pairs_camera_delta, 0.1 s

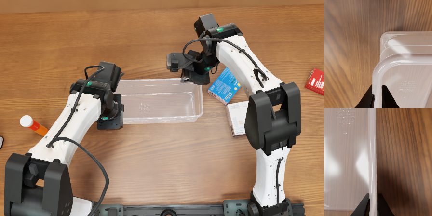R 71 -92 890, -44 36 82, -3 -92 39, 8. L -139 33 853, 9 27 96, -3 -96 28, 8. Camera 907, 0 -33 -94

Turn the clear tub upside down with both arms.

R: position x=+2 y=+1 z=+11 rotation rx=-0.6 ry=-1.5 rz=+0.1 grip=-5 | L: position x=+1 y=+7 z=+4 rotation rx=-0.8 ry=-0.6 rz=-0.6 grip=-6
